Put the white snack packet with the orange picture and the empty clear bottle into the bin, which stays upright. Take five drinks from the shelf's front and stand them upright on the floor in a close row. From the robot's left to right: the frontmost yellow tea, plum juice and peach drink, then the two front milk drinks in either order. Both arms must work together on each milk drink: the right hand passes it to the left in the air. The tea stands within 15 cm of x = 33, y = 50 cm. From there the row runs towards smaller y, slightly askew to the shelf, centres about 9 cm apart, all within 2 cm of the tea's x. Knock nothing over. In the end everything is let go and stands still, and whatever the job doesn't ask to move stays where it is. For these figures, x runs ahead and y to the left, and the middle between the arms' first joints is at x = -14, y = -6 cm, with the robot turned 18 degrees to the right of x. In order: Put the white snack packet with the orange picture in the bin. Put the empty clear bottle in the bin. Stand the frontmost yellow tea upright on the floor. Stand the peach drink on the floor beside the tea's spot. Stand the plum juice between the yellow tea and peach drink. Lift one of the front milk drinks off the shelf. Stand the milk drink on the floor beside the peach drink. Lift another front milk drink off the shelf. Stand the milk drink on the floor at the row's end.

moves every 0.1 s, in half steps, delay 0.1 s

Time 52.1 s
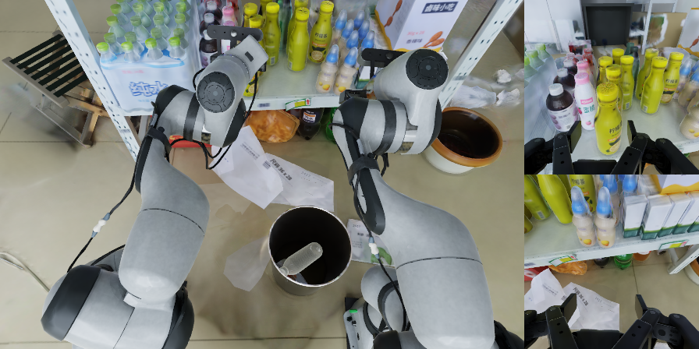C558 R570658406504581559599503489080e569632250 L489643436510545589599499489065e448634269

R531496518496504494500
R529496518496502494500
R529496518495500492500
R529498518495500492500
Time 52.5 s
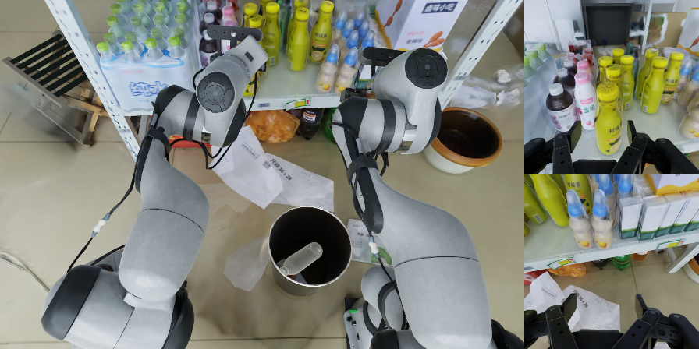C558 R571658406505581559599503487080e568632251 L489643436510545589599499489065e448634269

R523498518494500494500
R513502515494498498500
R505506512494498500500
R499506508
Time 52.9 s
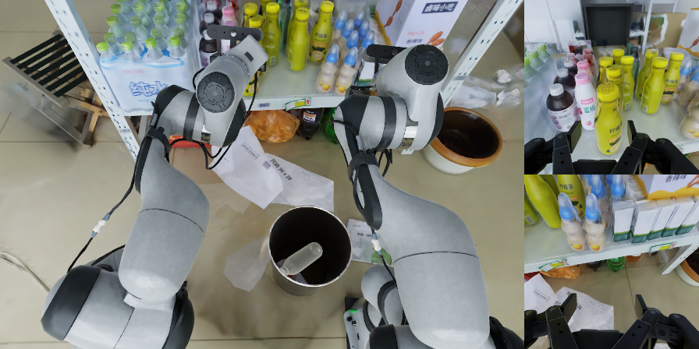C558 R575657407509581558599499486080e568632252 L489643436510545589599500489065e448634269

R498504504
hold
R498498496
R498498494
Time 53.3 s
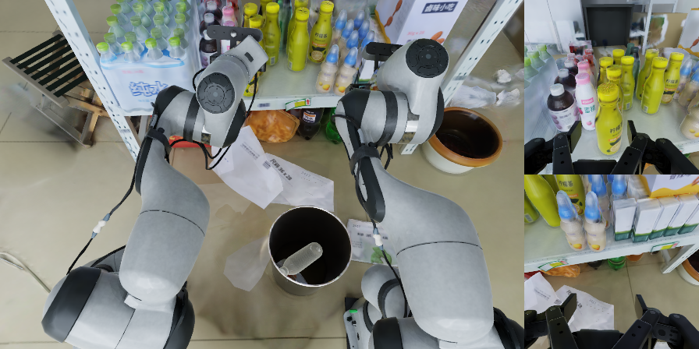C558 R574658409508582557599500487080e569630254 L489643436509545589599500490065e448634268

R498498494
R500500496
R500500496
R500500496
R500500496
R500500496
R500500496
R500500496
R500500496
R500500496
R500502496
R500504496
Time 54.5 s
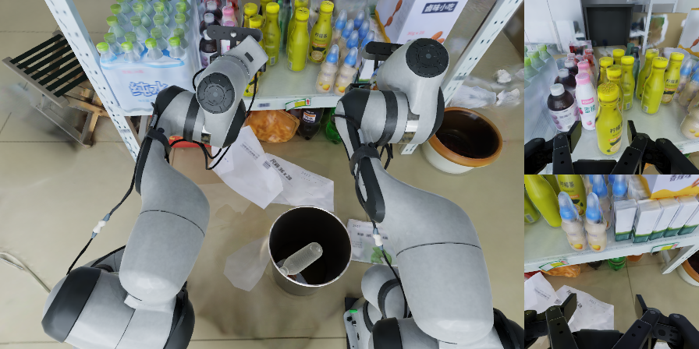C558 R574657409508582557599499487080e569630254 L489643436509545589599500490065e448634268

R500504496
R500506498
R500506498
R500504498
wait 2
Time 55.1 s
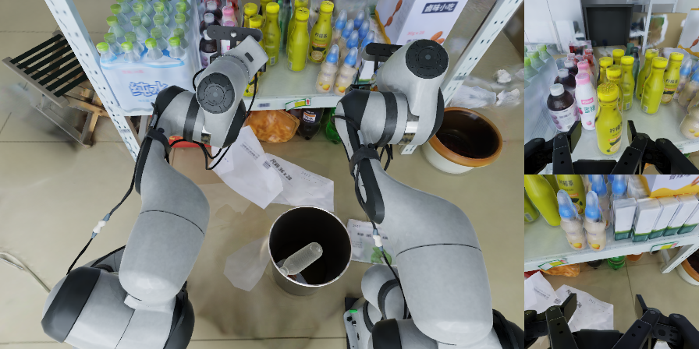C558 R575658408508582557599499487080e568631254 L489643436509545589599500490065e448634269

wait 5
L503502510
L505502520
L507506539
L510508557
L512510581
L519506600
L520502608
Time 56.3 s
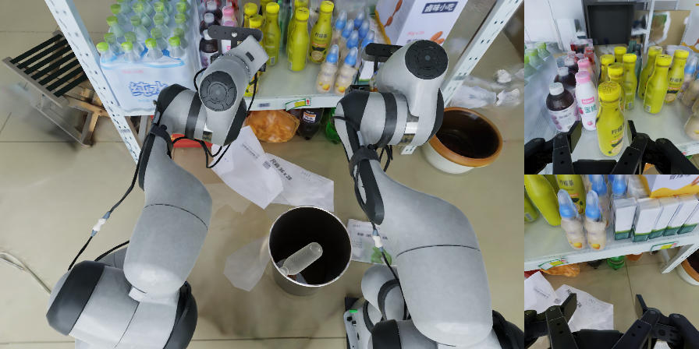C558 R574658408508582557599499487080e568631254 L489645439508546588600501491065e449633272

L522498608
L523494600
L521492592502504496500
L521490576502504496500
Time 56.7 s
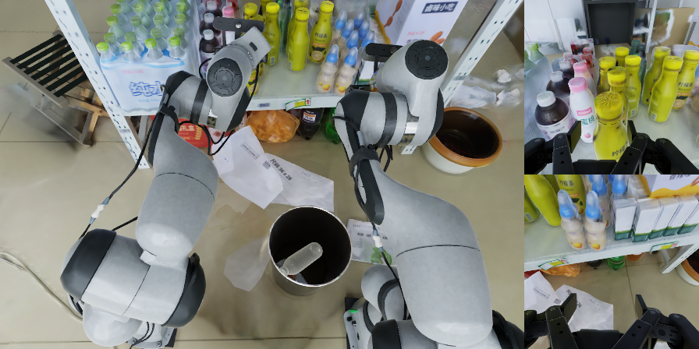C558 R574658408508582557599499487080e568631254 L490648451507546588600502491065e452630283

L519488564502504496500
L517484545502504496500
L514482533502504496500
L512482525502504494500
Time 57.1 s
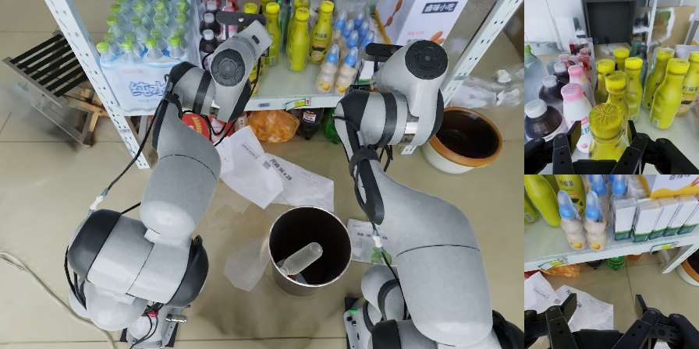C558 R574658408508582557599499487080e568631254 L491648457507547588600502491065e452629290

L510484523502504496500
L511486521
L509486521
L509488521
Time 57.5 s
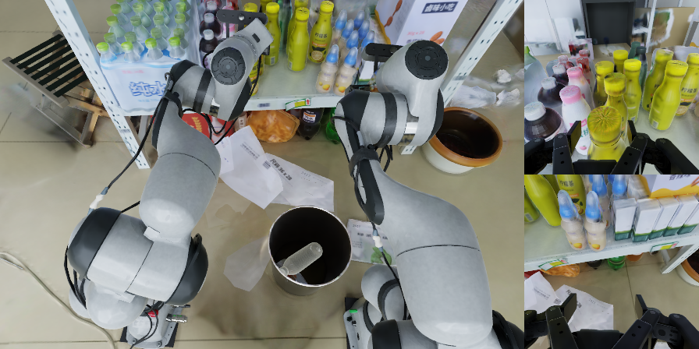C558 R574658408508582557599499487080e568631254 L492648458508547588600501491065e452629291

L505492516
L503496510
L502500504
hold
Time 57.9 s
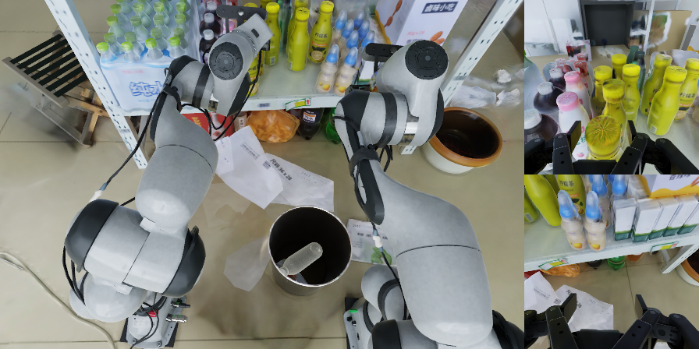C558 R574658408508582557599499487080e568631254 L492646461510546588599500489065e451628293

L500502496
L500500494
L498500496
L496500496
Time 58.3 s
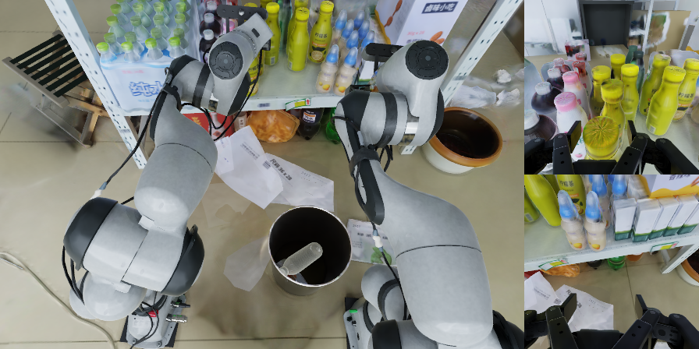C558 R574657408508582557599499487080e568631254 L493646461510546588599499489065e450627294

L496500496
L496500496
L496500496
L496500496
L496500496
L496500496
L496500496
L496500496
L496500496
L496502498
L494502498
L494502500
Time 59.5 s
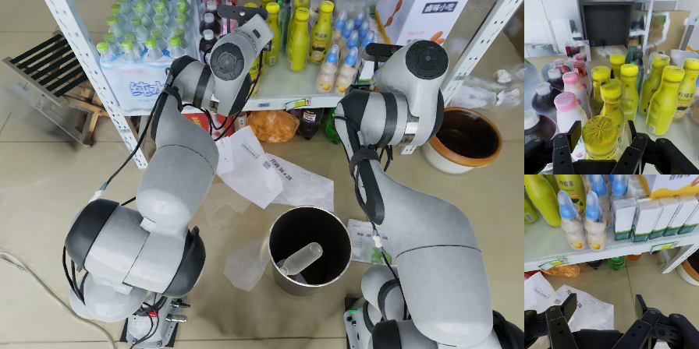C558 R574657408508582557599499487080e568631254 L493646460510546588599500489065e451628293

L496500500500498498460
L498500500500500498460
L502500500500500498460
L502500500500500498460
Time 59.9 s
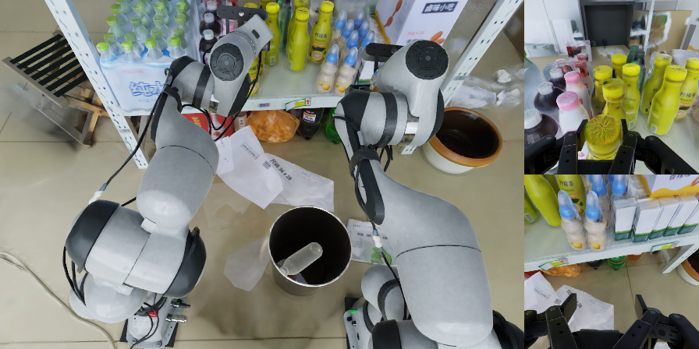C558 R574657408508582557599499487080e568631254 L492646461509546588599501489045e451628293

L502500500500500498460
L502500500500500498460
L502488496500500498460
L503474492
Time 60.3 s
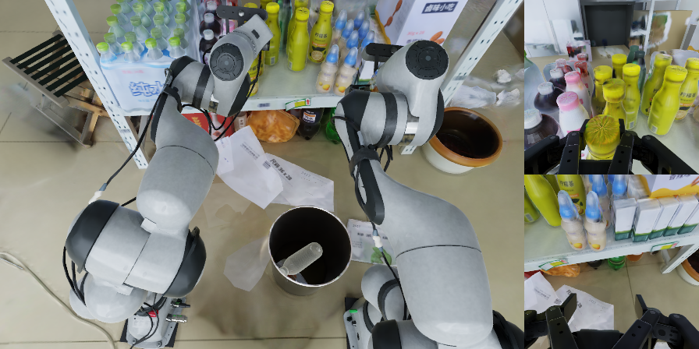C558 R574657408508582557599499487080e568631254 L492646460509546588599500490042e451628293

L506468472
L507460452
L511448431
L510440413
L510436386
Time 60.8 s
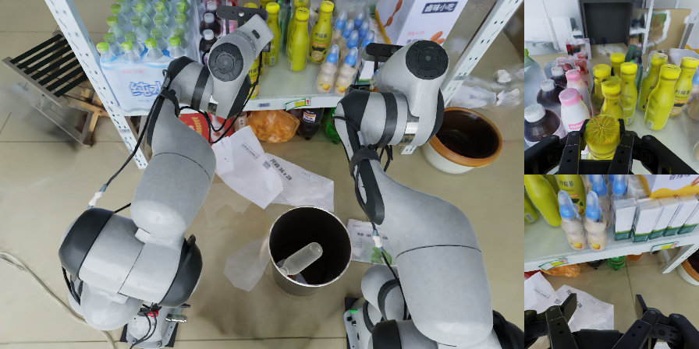C558 R574657408508582557599499487080e568631254 L493644455510547588599500489042e450628288

L510438364
L510450354
L509462352
L483482368
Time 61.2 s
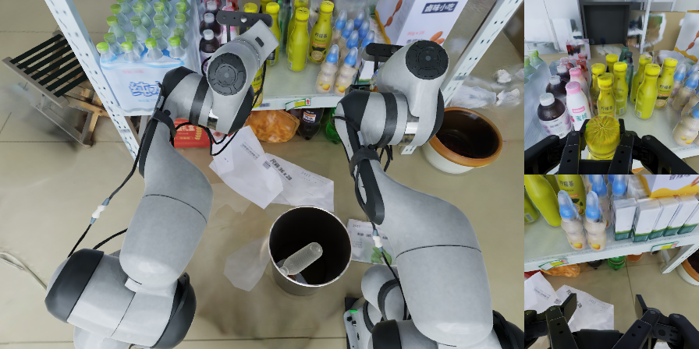C558 R574657408508582557599499487080e568631254 L495637437510547588599499489042e448633272

L460498387
L410514409
L375526427
L344534439
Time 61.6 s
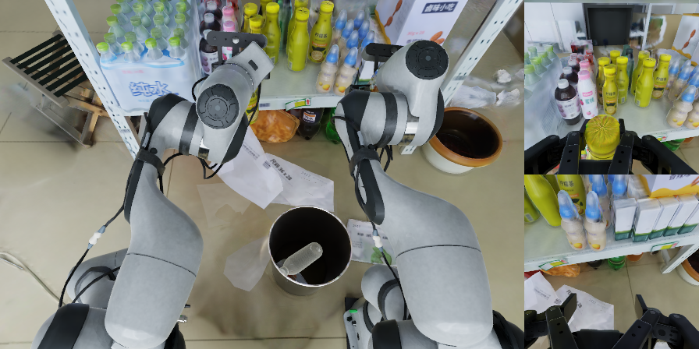C558 R574658408508582557599499487080e568631254 L489637420508546588600499491042e443640255

L331538446502506504490
L329538446502508504490
L333536446504508504490
L337534446506510504490
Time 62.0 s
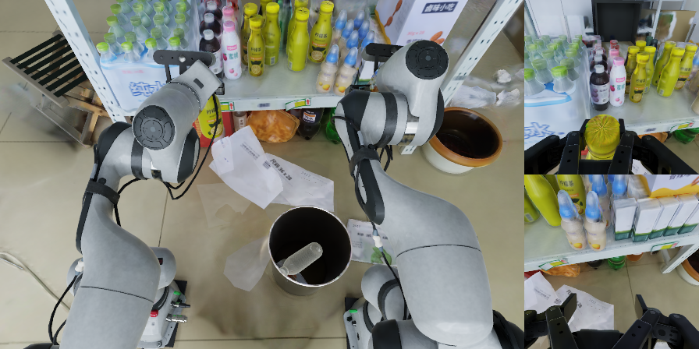C558 R574658408508582557599499487080e569631254 L461643412508548588600498493042e432647244

L341532447506510504490
L341530447508510507490
L343530449506508506490
L343530451505508508490
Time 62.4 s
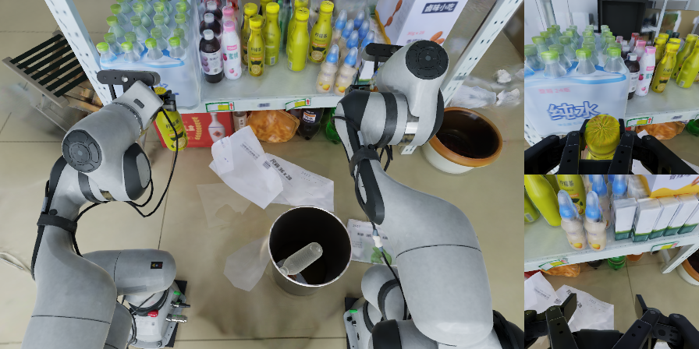C558 R574658408508582557599499487080e569631254 L433651405510547588600495491042e422655235

L343530453505508510490
L339530458505508512490
L330528462505508512490
L324528465503506512490
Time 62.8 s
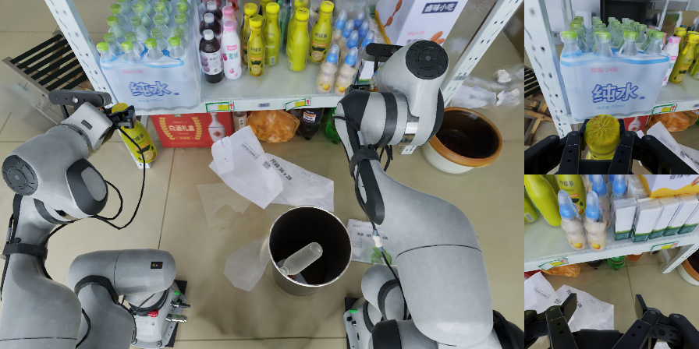C558 R574658408508582557599499487080e569631254 L408659399513546588599494488042e416664230

L320528467503506512490
L319530473503506512490
L317528477501506512490
L313530485499506514490
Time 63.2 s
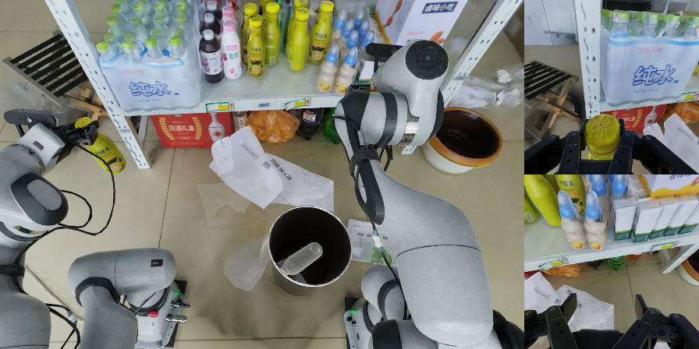C558 R574658408508582557599499487080e569631254 L382668394516544588599494485042e413667228

L304534492497504514490
L304550498495504516490
L307562506493506516490
L325584509493508514490
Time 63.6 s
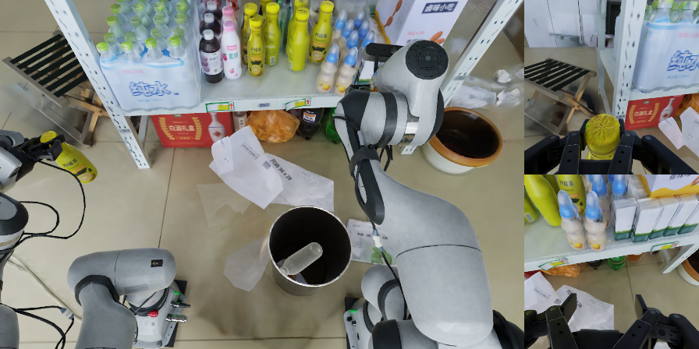C558 R574658408508582557599499487080e569631254 L356677389517541589599494484042e405666230

L337600512493508514490
L361620512493508514490e400466551
L377632509495506516490
L401636507495502518490
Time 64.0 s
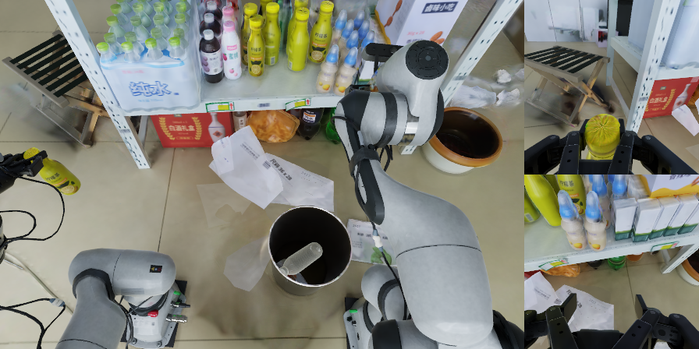C558 R574658408508582557599499487080e569631254 L336697389521542588598493480042e392664234

L419636504495502518490
L440614504497500518490
L450596502497500518490
L454562503497500518490
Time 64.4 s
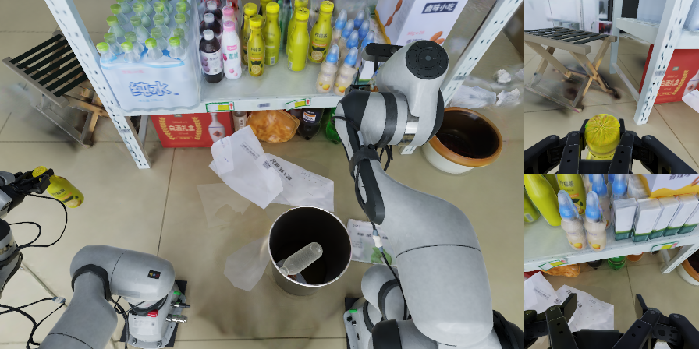C558 R574658408508582557599499487080e569631254 L328721389522543588598492480042e381666237

L458538503497500518490
L460508501497500518490
L460490501499500518490
L460478499499500518490
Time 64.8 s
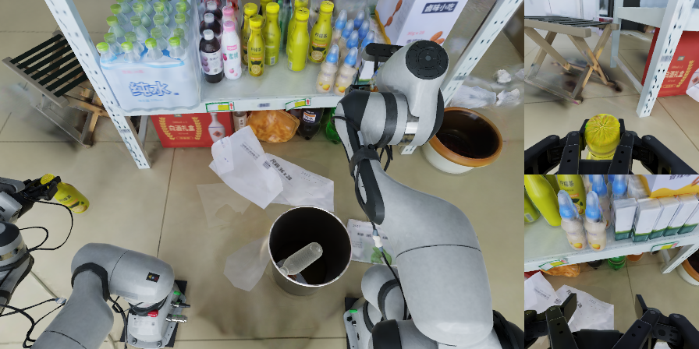C558 R574658408508582557599499487080e569631254 L328731389522543587598492480042e377669239

L460476499499500520490
L460476499499500520490
L462476499499500518490
L468478500499500516490
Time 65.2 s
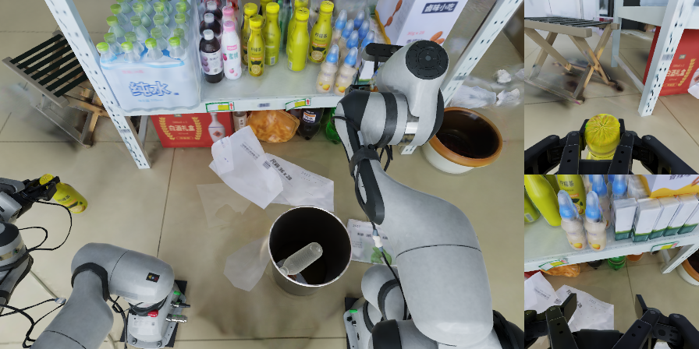C558 R574658408508582557599499487080e569631254 L326730389521544588598494480042e377669239

L478484500497500510490
L490494501498500506490
hold
L502506498
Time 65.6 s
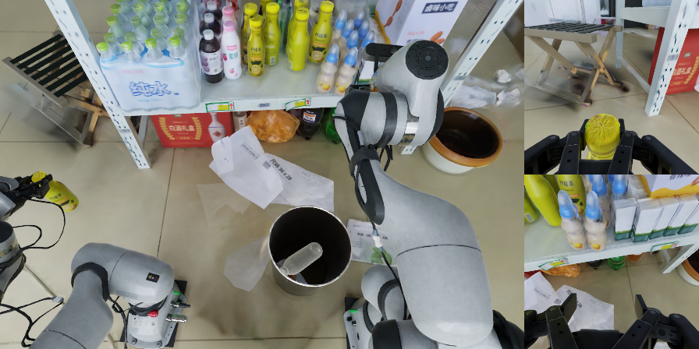C558 R574658408508582557599499487080e569631254 L322727389518544588598500480042e377668239

L502506498
hold
hold
hold
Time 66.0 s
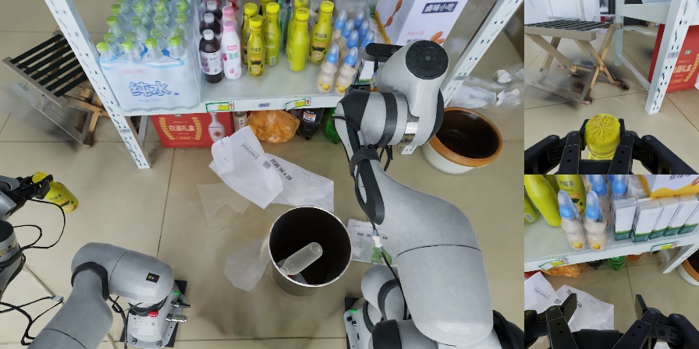C558 R574658408508582557599499487080e569631254 L322728389518546587598500480042e377667240

L502510500
L502518500
L502532500
L504544502
L506546502
L506542504
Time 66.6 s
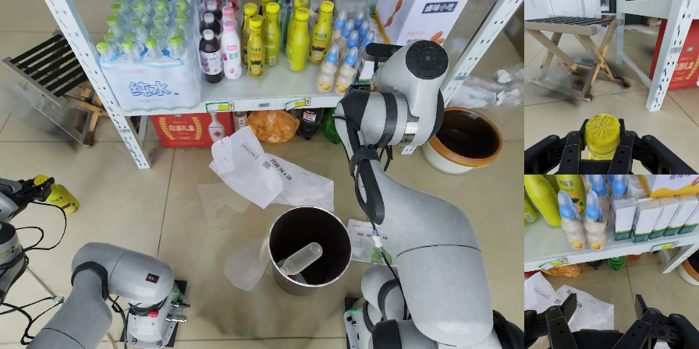C558 R574658408508582557599499487080e569631254 L322732389518546587598500480042e376667240

L506532504
L506524504
L506516504
L504514504
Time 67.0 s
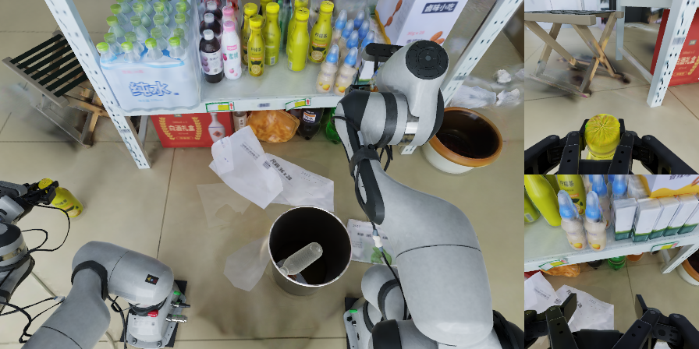C558 R574658408508582557599499487080e569631254 L322738389518546587598499480042e373668241

L504508504
L504504504
L504500504
L504500502
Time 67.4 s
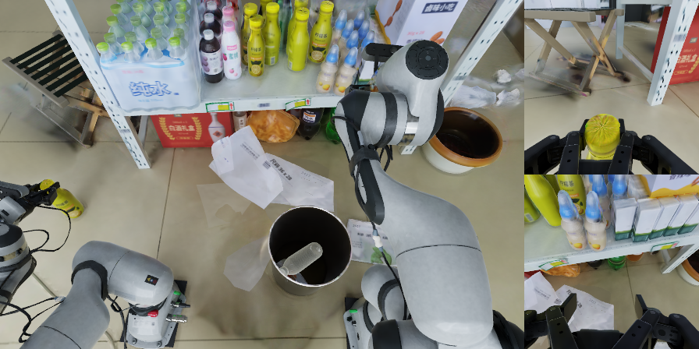C558 R574658408508582557599499487080e569631254 L322739389518547587598500480042e373669241

L504500502
L504500502
L504500502
L504500502
L504500502
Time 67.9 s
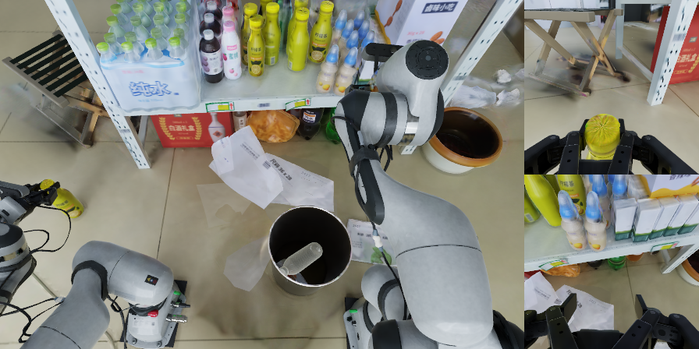C558 R574658408508582557599499487080e569631254 L322739389518546587598500480042e373669241

L504500502
L504500500
L504500500
L504500500
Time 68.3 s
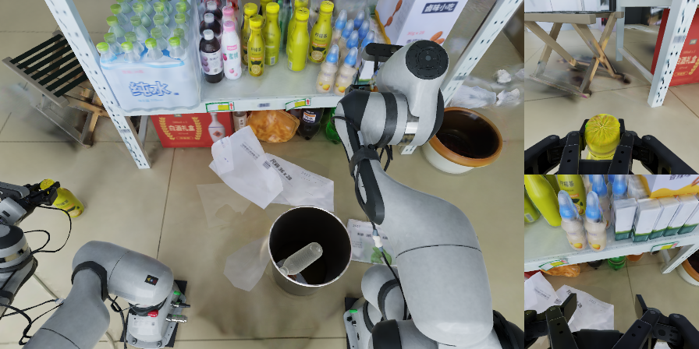C558 R574658408508582557599499487080e569631254 L322739389518545588598500480042e373671240

hold
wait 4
L502500500498502500520
L502500500498502500520
L502500500498502500520
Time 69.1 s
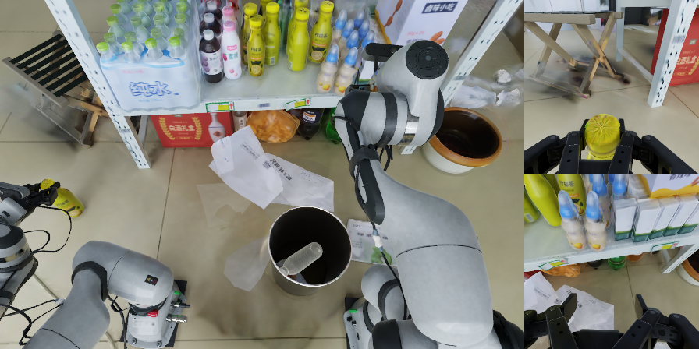C558 R574658408508582557599499487080e569631254 L323739389518545588598500480045e372671240

L500502498498500500514
L496484498
L494468496
L494438496
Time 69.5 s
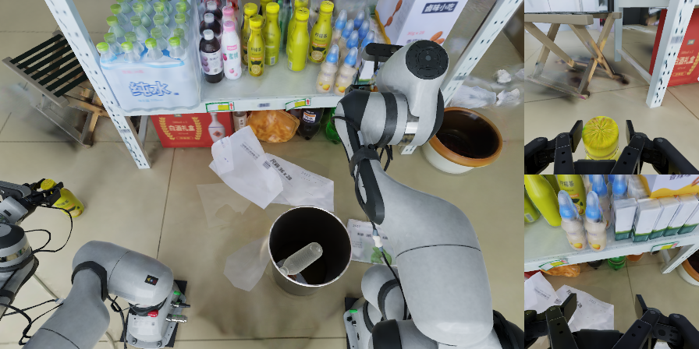C558 R574658408508582557599499487080e569631254 L324739390519545588598500479062e373671240

L495414490
L499380486
L503360482
L525346484496496496500
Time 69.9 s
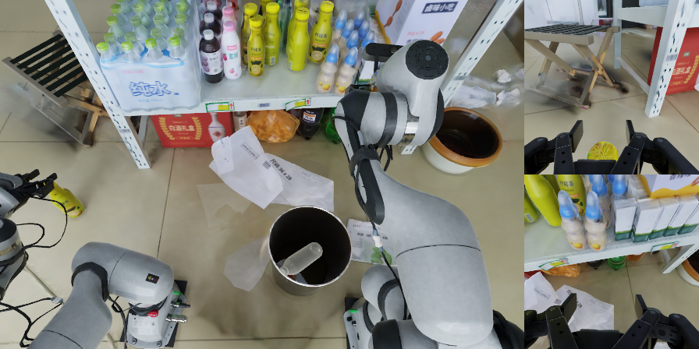C558 R574658408508582557599499487080e569631254 L324724392519544588598502478062e377668239

L545342485494496496500
L579356490494494496500
L607370496492494495500
L634392500494494496500
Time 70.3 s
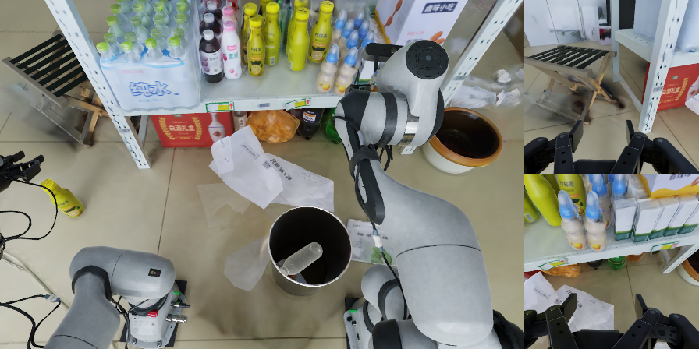C558 R574658408508582557599499487080e569631254 L331697391518544588598502480061e388663236

L650406501496494496500
L660412499498492494500
L664412500501492492500
L666414502503492492500
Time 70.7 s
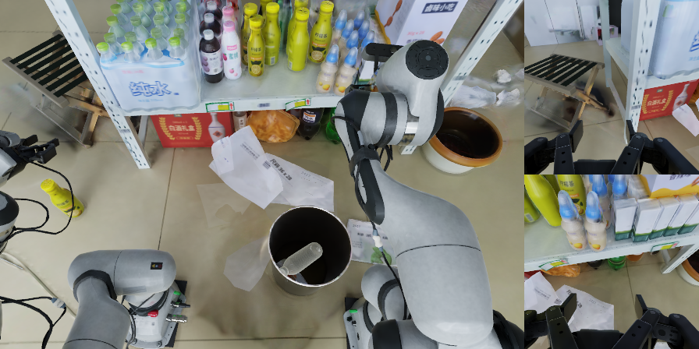C558 R574658408508582557599499487080e569631254 L352680393514547587598503482061e403660234

L668416504503494492500
L672424508503494492500
L672430512501494492500
L673440518501492492500
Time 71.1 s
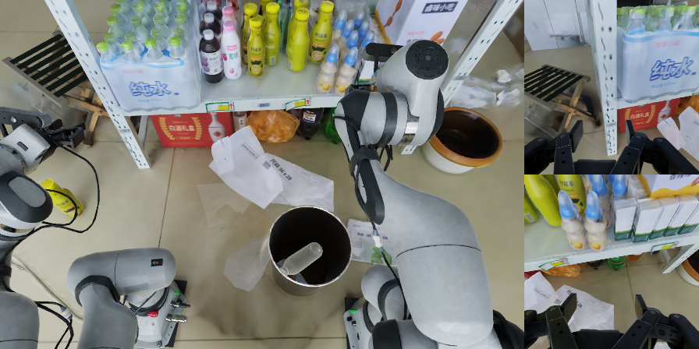C558 R574658408508582557599499487080e569631254 L377665394511546588599503486061e414664230

L673448524501490492500
L674454533500490494500
L676460539501492492500
L679466545499494492500
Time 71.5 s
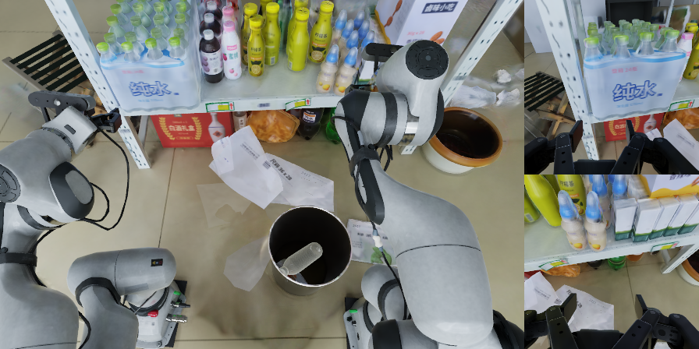C558 R574658408508582557599499487080e569631254 L403655397505545589600504492061e421666229

L681468549499494492500
L682474559497494492500
L683478571495492492500
L685488581493492489500
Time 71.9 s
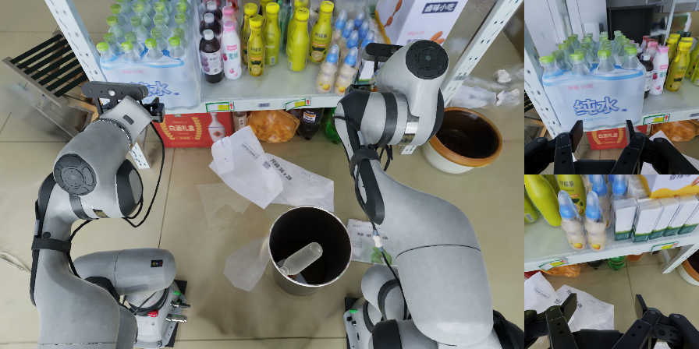C558 R574658408508582557599499487080e569631254 L431649400501542591600504497061e427664231

L680492589491490489500
L674494595491488489500
L672492597491488491500
L663490606491488489500
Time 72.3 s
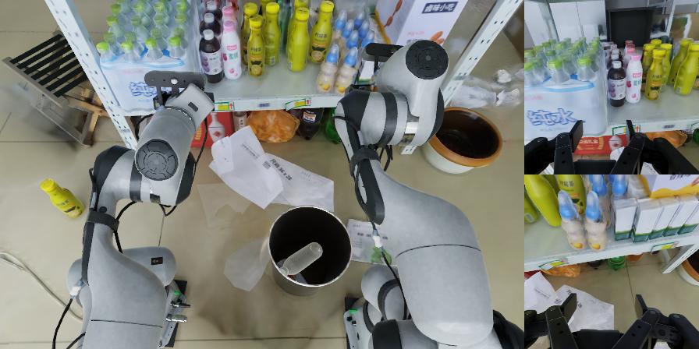C558 R574658408508582557599499487080e569631254 L459647407496542591600504502061e438656238

L656490613491488489500
L614494639489488489500
L577496662489490487500e575412660
L523496678489490487500e550406670
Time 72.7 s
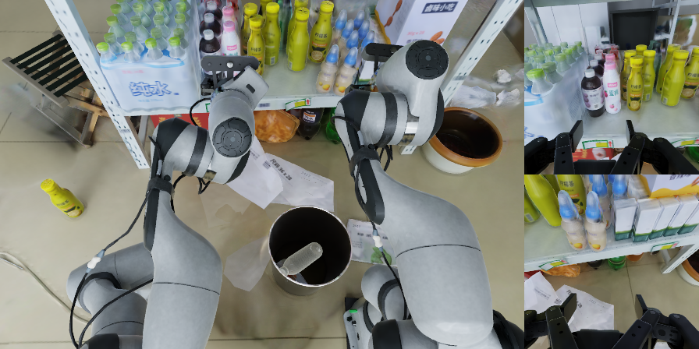C558 R574658408508582557599499487080e569631254 L482646420490541591599505509061e455650252

L489496688491492487500
L474494673493496487500
L471494654493498485500
L478492617495500486500
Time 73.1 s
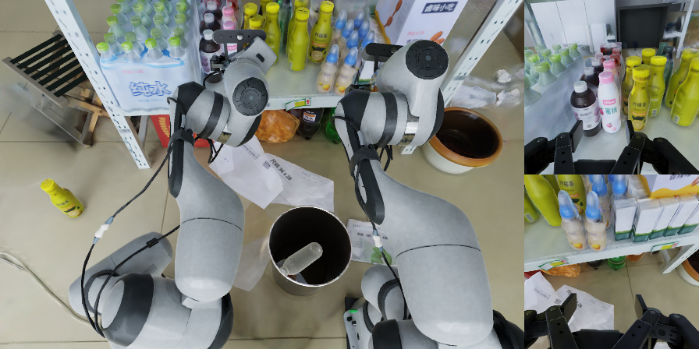C558 R574658408508582557599499487080e569631254 L482647443485543589599506514061e464643272

L486490589495500488500
L492488556497500488500
L496486534499500490500
L494488522499500490500
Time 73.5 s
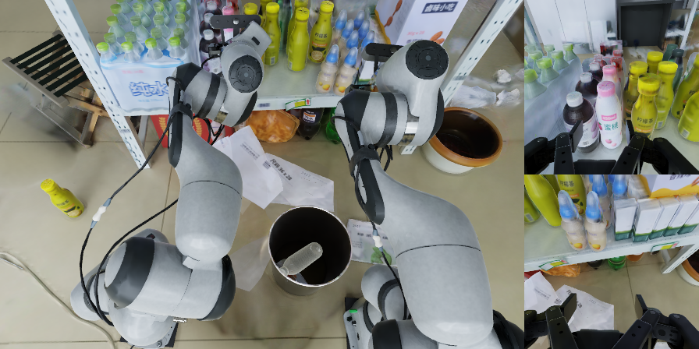C558 R574658408508582557599499487080e569631254 L480647454485544588599504514061e464638283

L493488520499500490500
L489490519499500490500
L487490519499500490500
L487492517499500492500
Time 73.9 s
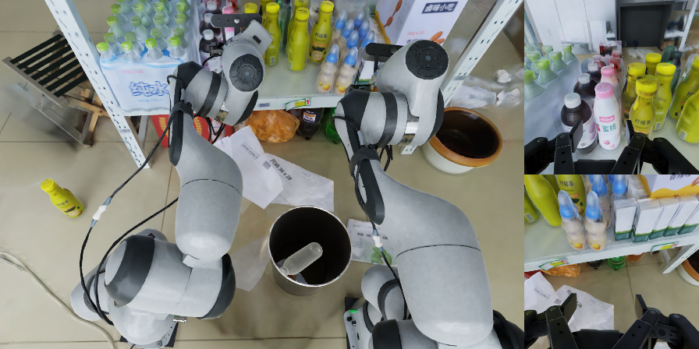C558 R574658408508582557599499487080e569631254 L481646455486544588599503514061e464637284

L489492515498500494500
L495494510
L500498504
hold
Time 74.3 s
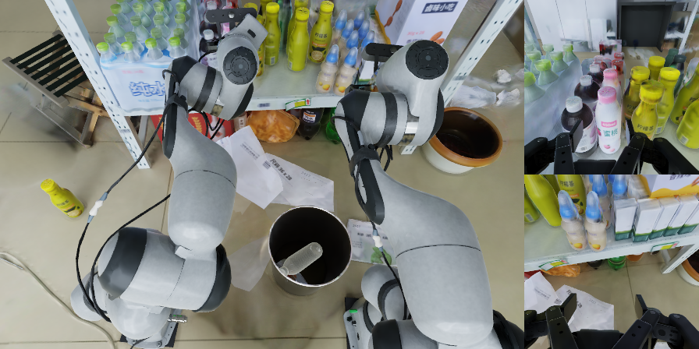C558 R574658408508582557599499487080e569631254 L479645457487546588599500514061e462635286

L502500494
L502500494
L502502494
L500502494
L500502494
L500502494
L498502494
L498500494
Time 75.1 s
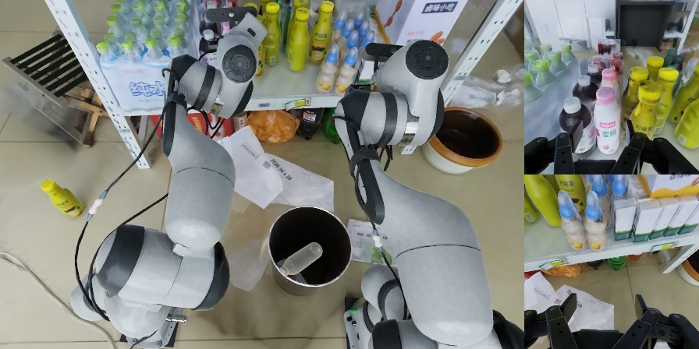C558 R574658408508582557599499487080e569631254 L480645458488546588599500514061e461635287

L496500494
L496500496
L494502496
L494502498
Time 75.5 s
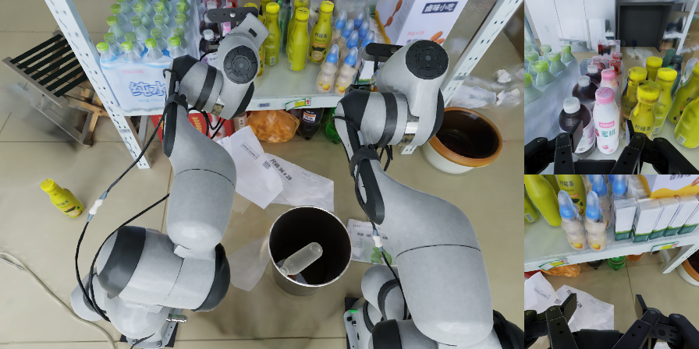C558 R574658408508582557599499487080e569631254 L480645457488545588599500514061e462635287

L494502498
L494502500
hold
hold
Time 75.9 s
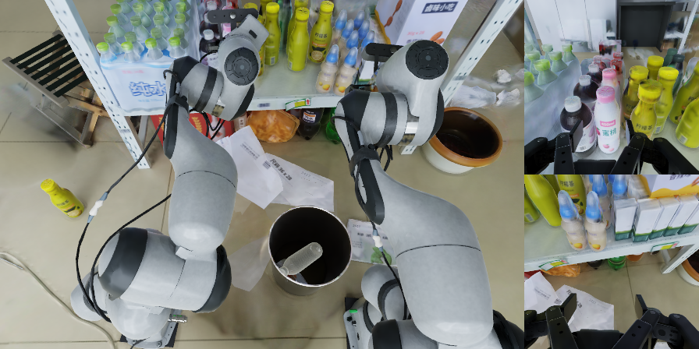C558 R574658408508582557599499487080e569631254 L480646457487545588599500514061e462636286

hold
hold
hold
hold
